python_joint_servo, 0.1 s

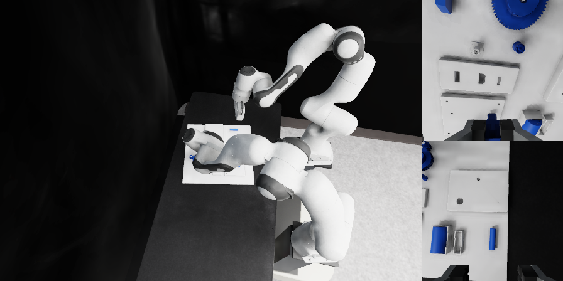R joints -116 22 98 -152 -33 148 44, 423 -328 181, 9 7 -99, 20 -98 -5, 40. L joints -14 36 -15 -104 -15 122 10, 492 -80 103, -41 -20 -89, 31 -95 7, 11. Camera 400 562 1298, 10 -52 -85, -98 -18 0
right.servo_j([-2.018, 0.390, 1.714, -2.647, -0.568, 2.584, 0.776])
right.gripper.move(0.040)
left.servo_j([-0.249, 0.632, -0.270, -1.814, -0.266, 2.121, 0.169])
left.gripper.move(0.011)

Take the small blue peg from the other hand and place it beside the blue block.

right.servo_j([-2.035, 0.306, 1.699, -2.620, -0.523, 2.522, 0.866])
right.gripper.move(0.041)
left.servo_j([-0.253, 0.723, -0.263, -1.739, -0.182, 2.086, 0.285])
left.gripper.move(0.000)
